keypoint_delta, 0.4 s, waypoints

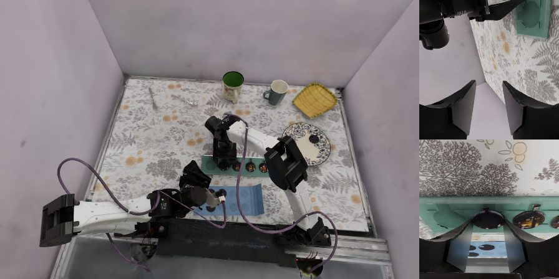R 65 920 374, 1 100 0, 100 -1 -5, 44. L -56 793 303, 36 46 81, -19 89 -42, 41. Camera 937, 0 88 47, 100 0 0

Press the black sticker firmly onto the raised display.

R548436495507500509492501494 L558503498542446519524435495
